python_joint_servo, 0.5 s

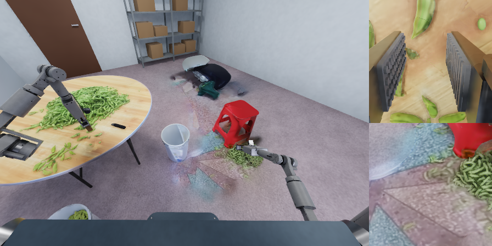R joints -98 97 111 -97 26 45 -13, 596 -426 637, 72 2 -69, 1 -100 -2, 81. L joints 37 60 -76 -71 -53 113 24, 559 550 856, 0 1 -100, -74 -67 -1, 28. Torso joints 29. Base. Camera 60 1 1385, 72 0 -70, 0 -100 1
right.servo_j([-1.714, 1.684, 1.942, -1.700, 0.459, 0.785, -0.230])
right.gripper.move(0.081)
left.servo_j([0.653, 1.042, -1.335, -1.234, -0.928, 1.969, 0.421])
left.gripper.move(0.028)
torso.move(0.029)
base.move(0.000, 0.000, 0.000)

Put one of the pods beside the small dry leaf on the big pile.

right.servo_j([-1.714, 1.684, 1.941, -1.699, 0.459, 0.783, -0.230])
left.servo_j([0.656, 1.046, -1.339, -1.234, -0.925, 1.968, 0.422])
left.gripper.move(0.031)
torso.move(0.024)
